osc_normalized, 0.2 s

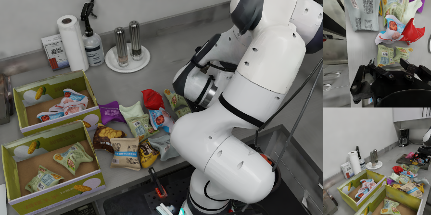R 412 -177 103, 30 15 -94, 95 5 30, 88. Camera -301 267 1103, 59 -25 -76, -40 -92 -1

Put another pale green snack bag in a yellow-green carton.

[-0.003, -0.012, -0.005, 0.000, 0.003, -0.007, -1.00]
